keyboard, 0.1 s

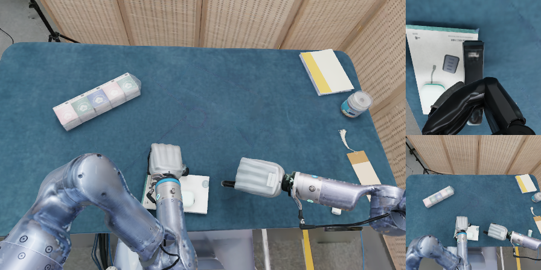R 161 634 152, -1 99 -11, -100 0 8, 84, tips -32 83 126, -41 156 131, -40 74 83, -54 73 72, -70 70 65. L -48 675 200, 16 99 0, 0 0 100, 24, tips 16 97 112, 37 125 134, 38 77 89, 45 79 65, 59 73 55. Camera 748, 7 91 42, 100 -8 0

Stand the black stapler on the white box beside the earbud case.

R> z5 L> d5 f6 s7 e1 x24
